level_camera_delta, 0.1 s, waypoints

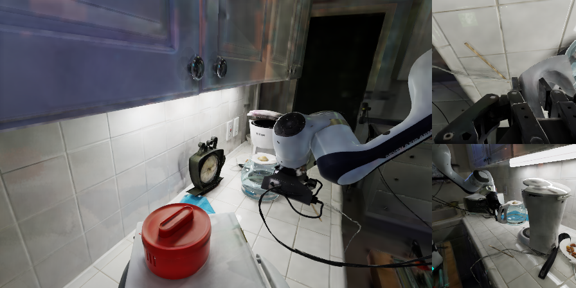R 286 391 647, 34 80 50, -83 0 56, 21. Camera 523, 1 34 94, 100 -3 0

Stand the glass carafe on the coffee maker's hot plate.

R499509560501500499479
